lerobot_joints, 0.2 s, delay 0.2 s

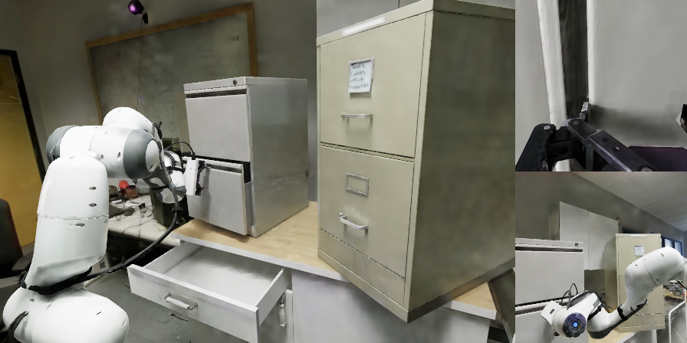R joints 8 17 23 -105 -109 139 28, 728 303 268, 96 -11 -27, -27 5 -96, 88. Camera -168 -551 589, 81 54 -24, 54 -84 -5
{"j1.pos": 8.4, "j2.pos": 17.1, "j3.pos": 23.0, "j4.pos": -104.5, "j5.pos": -109.0, "j6.pos": 139.2, "j7.pos": 28.4, "grip.pos": 100}

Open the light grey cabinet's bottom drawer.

{"j1.pos": 10.0, "j2.pos": 10.3, "j3.pos": 24.6, "j4.pos": -116.1, "j5.pos": -106.5, "j6.pos": 137.3, "j7.pos": 32.0, "grip.pos": 100}
